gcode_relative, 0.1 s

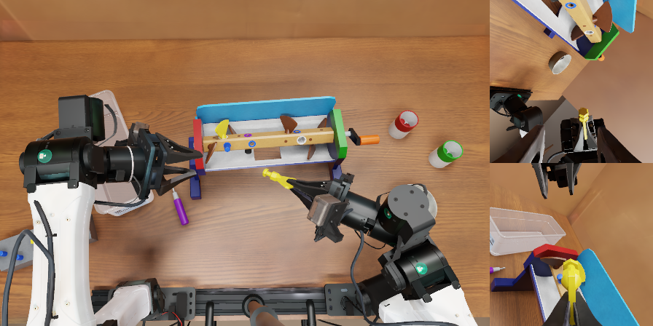R 201 -53 310, 47 87 -14, 74 -30 60, 3. L 239 130 325, 19 -82 -54, 64 -31 71, 36. Camera 29 40 917, 33 -1 -94, -2 -100 1

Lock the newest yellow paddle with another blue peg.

T1 G91 G1 X3.8 Y-5.3 Z-5.9 A-1.5 B5.6 C-5.3 S0.0
T2 G91 G1 X1.5 Y23.8 Z-14.1 A4.0 B-0.7 C1.2 S36.3
